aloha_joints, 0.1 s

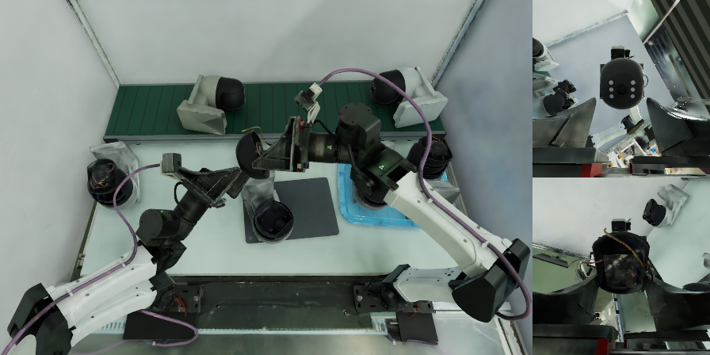R joints 39 72 72 -8 -41 53, 196 28 382, 17 98 -11, 50 -18 -84, 73. L joints -43 45 18 57 2 -78, 186 79 363, 61 -61 50, -51 19 84, 86. Camera -175 8 951, 51 2 -86, 1 -100 -2
[-0.755, 0.786, 0.306, 0.998, 0.031, -1.354, 0.99, 0.676, 1.264, 1.258, -0.144, -0.712, 0.924, 0.85]

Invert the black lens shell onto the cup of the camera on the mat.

[-0.754, 0.822, 0.301, 1.064, 0.018, -1.362, 1.00, 0.676, 1.264, 1.258, -0.146, -0.712, 0.924, 0.38]
